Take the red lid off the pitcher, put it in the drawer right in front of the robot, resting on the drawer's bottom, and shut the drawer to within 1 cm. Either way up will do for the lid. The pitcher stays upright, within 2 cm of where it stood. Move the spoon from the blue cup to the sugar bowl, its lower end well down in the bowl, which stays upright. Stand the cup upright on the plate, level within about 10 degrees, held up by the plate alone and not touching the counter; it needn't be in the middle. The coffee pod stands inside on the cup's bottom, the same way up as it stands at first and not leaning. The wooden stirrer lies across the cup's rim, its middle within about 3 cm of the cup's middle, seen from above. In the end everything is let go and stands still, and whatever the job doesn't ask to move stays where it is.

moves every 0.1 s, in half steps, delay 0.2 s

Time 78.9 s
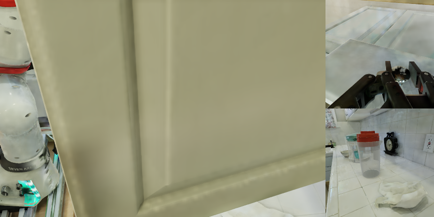C541 R453743443535585460495544590032e441574452

R500498500497498499519
R499500503497498499511
R499502509
R498502512
R498504512
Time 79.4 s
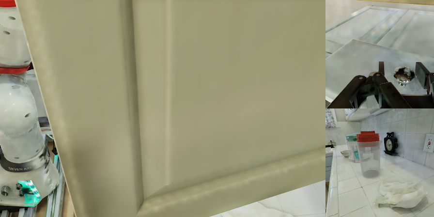C541 R453742441536584459496545589050e440574451

R498504512
R497504510
R499504507
R500504504
R501504502
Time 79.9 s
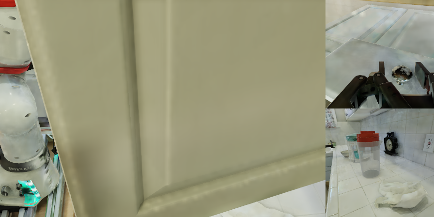C541 R452742442537584459495545589050e440574452

R493486509
R483466518
R482440531
R484416541
R494396548504496498460
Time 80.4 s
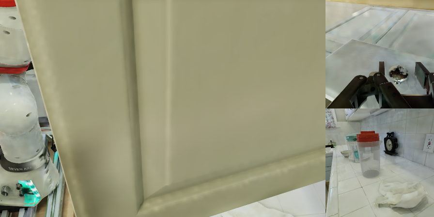C541 R451740446535583457497547588050e433570450

R504386552506496498460
R515382552508494499460
R524384553508494499464
R539402547506492500473
R554418543504490500483
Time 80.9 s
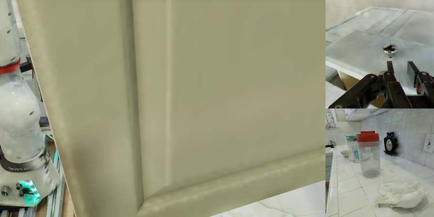C541 R452722457534583456497547588013e415562442

R564452526501490502492
R573482516498492505500
R567508505496496506500
R561528497496498506500
R548544491495498504500
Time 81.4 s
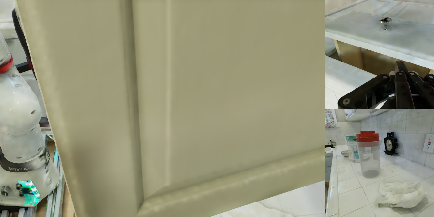C541 R461715462535584459492546589000e408560436

R539554489
R533560491
R531562492
R528560495
R526556496
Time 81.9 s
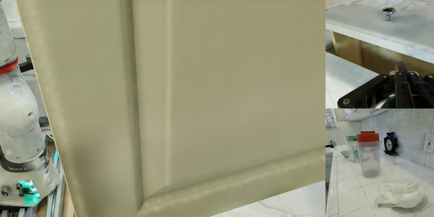C541 R466722460535583457490549587000e418562441

R521542498505502502500
R515530500505502502500
R496520500506506509500
R476514499506510515500
R457512496505514522500
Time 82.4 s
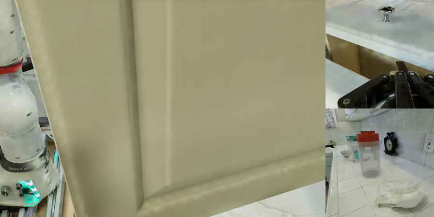C541 R467726459534583456490549586000e425565445

R443510493504514526500
R432508491504514531500
R423506490504512531500
R418504490505512533500
R417502488506512530500
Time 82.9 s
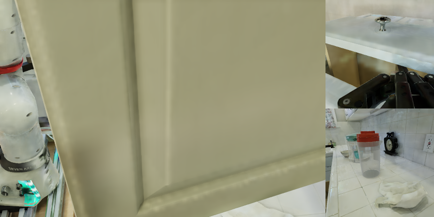C541 R460728459518587453492549587000e424565445

R426502487506510526500
R436500487506510521500
R450498488504506516500
R459498489505506513500
R465498488504504509500
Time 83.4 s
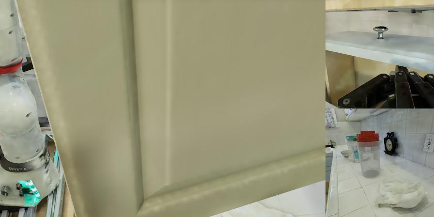C541 R447728458500588452491547588000e423564445

R468496489505504507500
R478496489504502505500
R485496491
R492496490
R496496491
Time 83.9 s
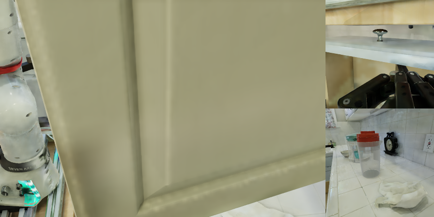C541 R442728458494588452491547588000e422564445

R496496491
R496496491
R497496493
R498498494
hold
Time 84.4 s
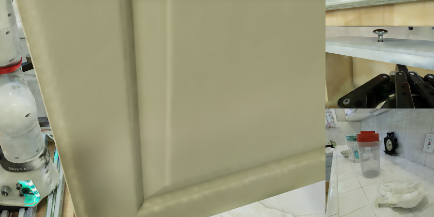C541 R442728457494589454491545589000e420563444

hold
hold
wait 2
R505478502
R512454502
R517434500499500498540
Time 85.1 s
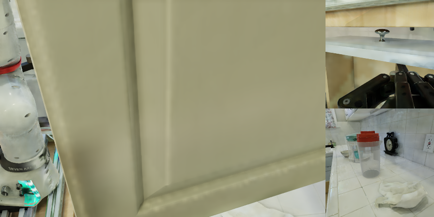C541 R442728457494589454491545589000e417562442

R523420497498500496540
R531410496500500494540
R537404496501500491538
R554380495504504490528
R570358491507506486519
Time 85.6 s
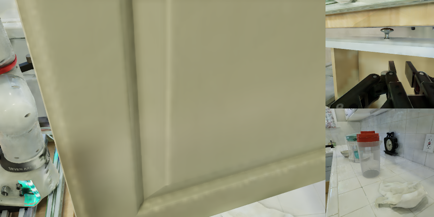C541 R445716456492589455492544589036e403560434

R594338488513512484510
R613326486516516481500
R629324482518520482500
R637328477521524483500
R645336474520526485500
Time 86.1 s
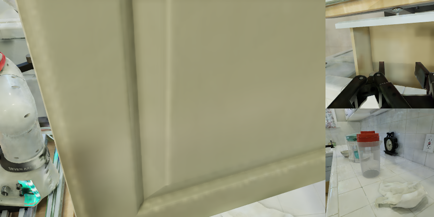C541 R462690454498593464504536593050e385561422

R648342470518526486500
R649348469515524490500
R651350467514522492500
R654354465512520497500
R658358464511518500500
